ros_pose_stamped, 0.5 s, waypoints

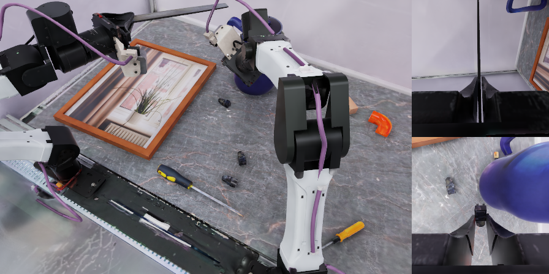R 444 14 127, 49 47 -74, 87 -26 41, 19. L 273 240 326, 95 -29 -6, -6 2 -100, 5. Camera -205 -227 716, 54 31 -78, 50 -87 0
right_pose: {position: {x: 0.4438, y: 0.0145, z: 0.1270}, orientation: {x: -0.706, y: -0.608, z: -0.363, w: 0.019}}
right_gripper: {position: 0.0186}
left_pose: {position: {x: 0.2734, y: 0.2395, z: 0.3263}, orientation: {x: -0.432, y: 0.587, z: -0.549, w: 0.408}}
left_gripper: {position: 0.0052}

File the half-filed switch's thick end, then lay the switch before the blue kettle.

right_pose: {position: {x: 0.4199, y: 0.0143, z: 0.0757}, orientation: {x: -0.691, y: -0.688, z: -0.217, w: 0.046}}
right_gripper: {position: 0.0000}
left_pose: {position: {x: 0.2737, y: 0.2405, z: 0.3429}, orientation: {x: -0.425, y: 0.568, z: -0.566, w: 0.420}}
left_gripper: {position: 0.0000}
